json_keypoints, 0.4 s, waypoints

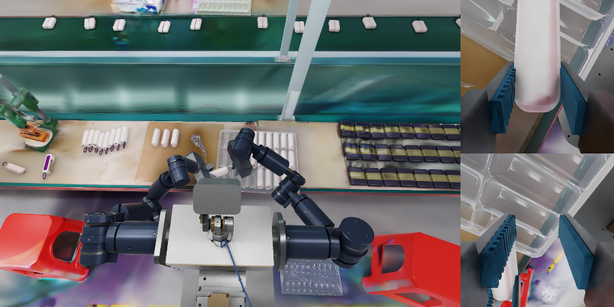R 371 -35 121, -6 15 -99, -90 -44 -1, 32. L 363 79 93, 21 -40 -89, -89 -46 0, 28. Camera -129 -46 1243, 47 3 -88, 3 -100 -2
{"right": {"points": [378.3, -52.4, 239.0, 393.7, -23.5, 120.7, 347.4, -46.3, 120.3]}, "left": {"points": [337.7, 126.7, 200.2, 341.8, 68.1, 92.9, 384.1, 90.2, 93.1]}}

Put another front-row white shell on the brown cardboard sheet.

{"right": {"points": [386.4, -114.5, 228.3, 393.4, -85.2, 109.3, 367.4, -129.6, 108.0]}, "left": {"points": [345.0, 236.7, 189.5, 380.3, 187.9, 84.6, 401.4, 211.8, 85.3]}}
